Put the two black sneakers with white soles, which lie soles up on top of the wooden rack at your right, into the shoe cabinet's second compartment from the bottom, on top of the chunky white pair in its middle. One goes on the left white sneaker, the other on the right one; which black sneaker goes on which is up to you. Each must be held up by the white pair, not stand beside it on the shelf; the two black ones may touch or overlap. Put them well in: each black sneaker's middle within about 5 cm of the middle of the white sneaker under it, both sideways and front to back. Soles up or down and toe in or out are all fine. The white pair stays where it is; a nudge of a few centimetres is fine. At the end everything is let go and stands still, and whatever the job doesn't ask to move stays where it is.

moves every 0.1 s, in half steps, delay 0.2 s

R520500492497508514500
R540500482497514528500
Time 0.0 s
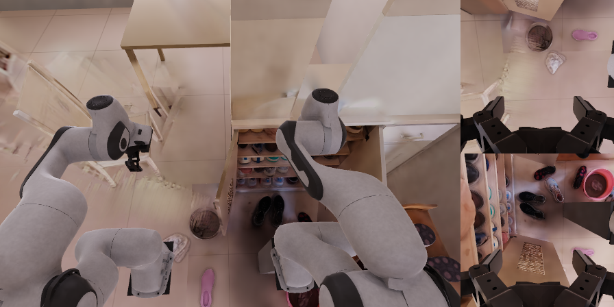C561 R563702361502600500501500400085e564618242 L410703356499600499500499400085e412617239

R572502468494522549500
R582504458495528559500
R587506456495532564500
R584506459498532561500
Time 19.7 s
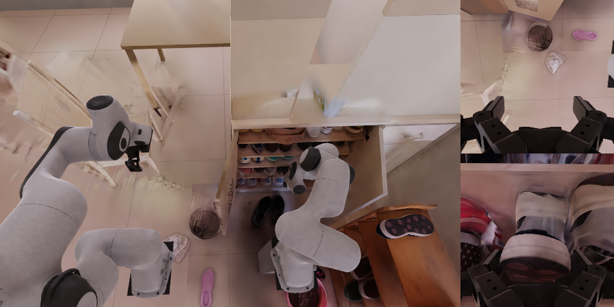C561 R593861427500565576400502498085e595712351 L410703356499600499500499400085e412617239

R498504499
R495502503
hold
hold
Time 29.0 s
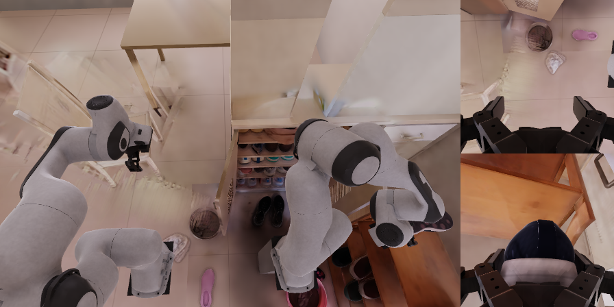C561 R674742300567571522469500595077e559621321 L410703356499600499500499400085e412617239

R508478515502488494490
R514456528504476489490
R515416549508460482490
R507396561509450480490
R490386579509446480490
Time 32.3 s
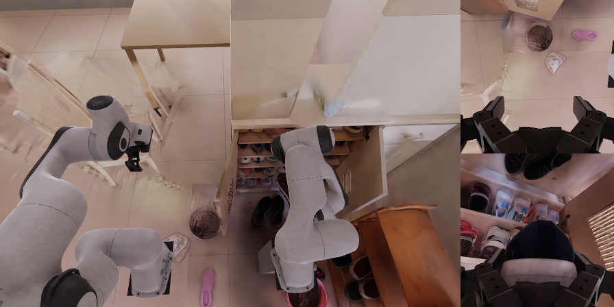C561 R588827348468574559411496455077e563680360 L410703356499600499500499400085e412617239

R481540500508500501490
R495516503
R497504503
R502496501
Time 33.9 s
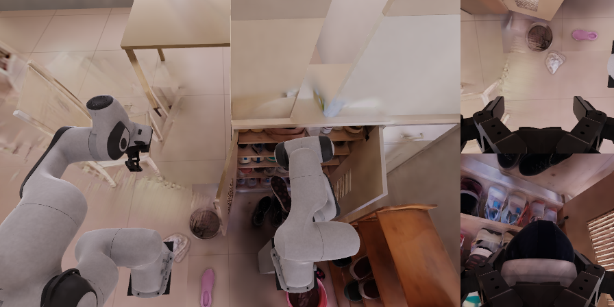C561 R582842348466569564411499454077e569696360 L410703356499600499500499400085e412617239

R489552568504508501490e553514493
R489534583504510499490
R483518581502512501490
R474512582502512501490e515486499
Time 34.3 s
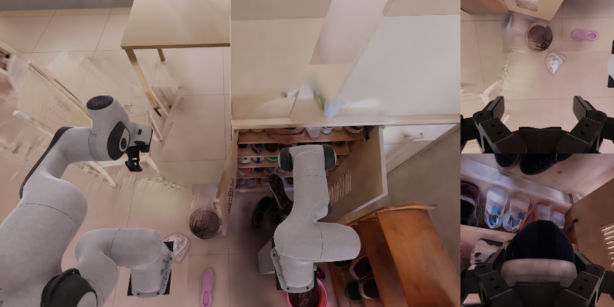C561 R580857360469567568409499459077e574705359 L410703356499600499500499400085e412617239

R473504586500514500490e523480500
R485502588500516500490
R486502584500516500490
R474506582500514500490e516496497
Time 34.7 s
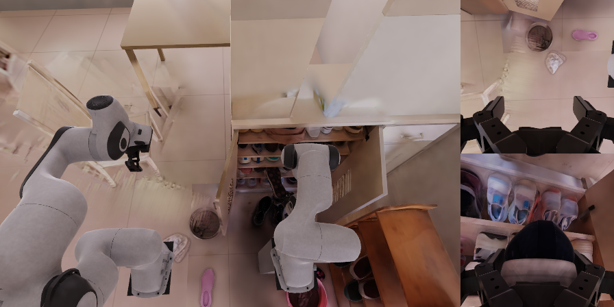C561 R575859375474566571406498467077e577703359 L410703356499600499500499400085e412617239

R473506586498514499490e520500496
R485502588501514498490
R494502587501512498490
R482506583498510499490e510514497
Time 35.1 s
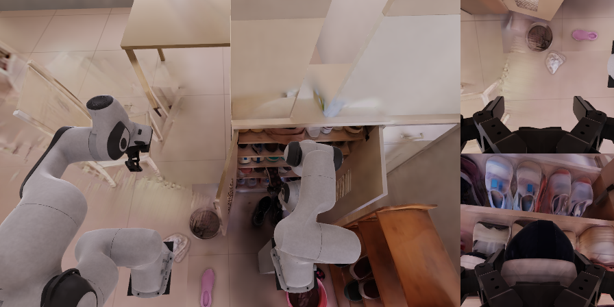C561 R571859396483566573402498479077e579701358 L410703356499600499500499400085e412617239

R481508576498508499490e515518494
R495504570500506500490
R503506552
R495506547500502500490
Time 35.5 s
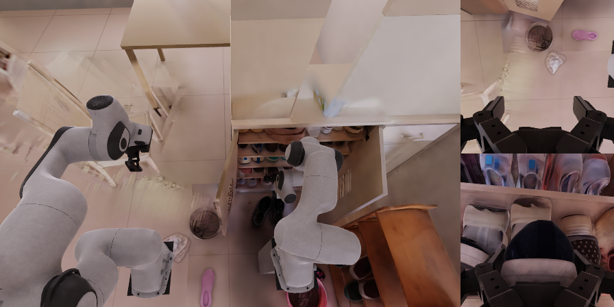C561 R568858413488566574401499485077e580702358 L410703356499600499500499400085e412617239

R492504537e515518494
R497504527e524516491
R507504511498502499514
R508504503500500500508
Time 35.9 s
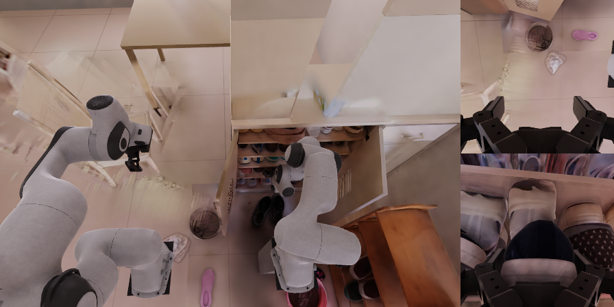C561 R567859422489566575401499487077e580705358 L410703356499600499500499400085e412617239

R496504501500498500508
R494502500e510506497
R501504498e512506496
R503504499
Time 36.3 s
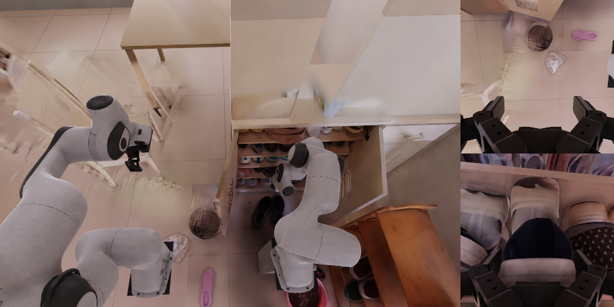C561 R568859422489566575401499487085e583706357 L410703356499600499500499400085e412617239

hold
R496502501
hold
hold
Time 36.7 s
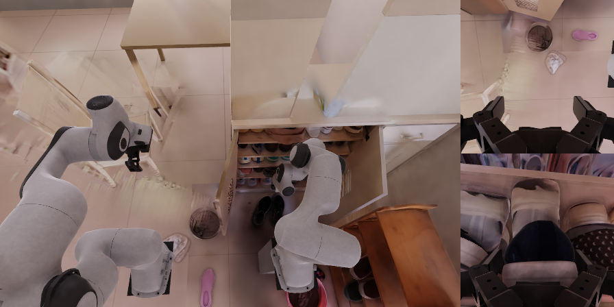C561 R568859422489566575401499487085e585707356 L410703356499600499500499400085e412617239

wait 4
R501498466
R502496431
R506492407
R508488414e548478489
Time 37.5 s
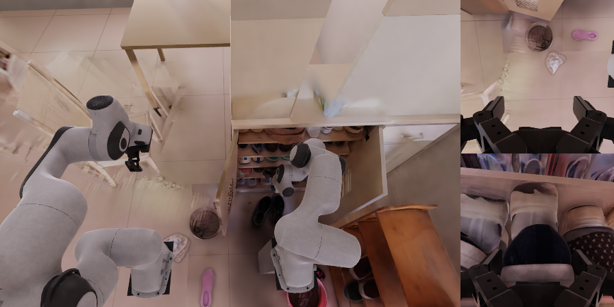C561 R568860418489566574401499487085e586706356 L410703356499600499500499400085e412617239

R511486424e552484484
R516484423504500499500
R531480426511498499500
R538476431515494499500
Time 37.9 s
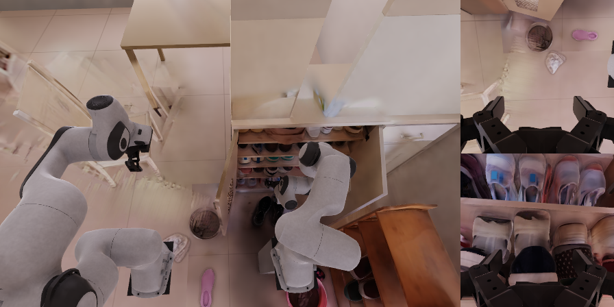C561 R569859403489566574401499487085e593703354 L410703356499600499500499400085e412617239

R527484463510496501500e536496482
R510490491e523496489
R495496509
R495500503
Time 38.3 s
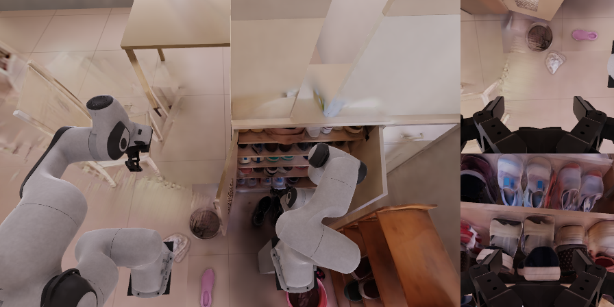C561 R575856389488560579401500485085e601702351 L410703356499600499500499400085e412617239

hold
R505500497
hold
hold
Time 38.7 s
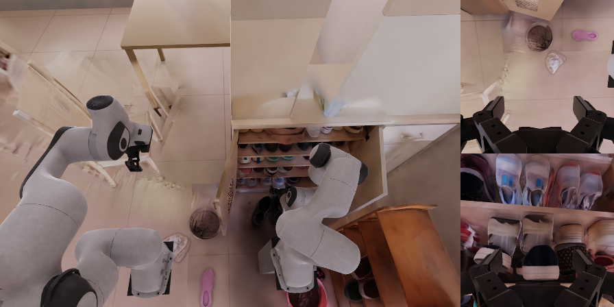C561 R575856390487560579401500484085e602702350 L410703356499600499500499400085e412617239

hold
hold
hold
hold
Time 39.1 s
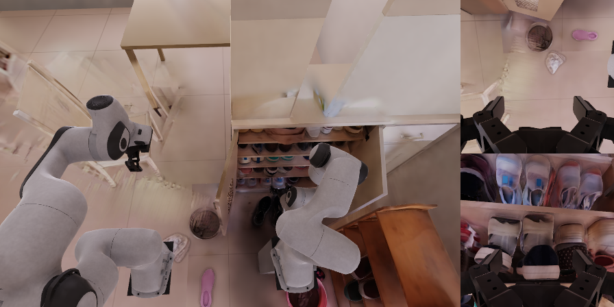C561 R575855390487560579401500484085e602702350 L410703356499600499500499400085e412617239

hold
hold
hold
hold
